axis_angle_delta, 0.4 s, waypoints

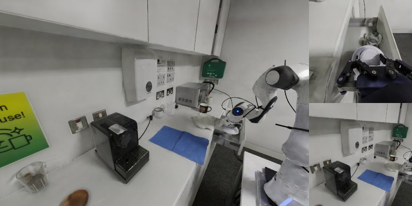R 307 -480 -40, 6 -70 -72, -100 -8 -1, 72. Camera 287 705 545, 61 -71 -36, -76 -65 0

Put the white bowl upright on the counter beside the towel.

position: -0.6 3.2 10.6; rotation: -0.25 -0.97 -0.05 4.5; gripper: 3.1
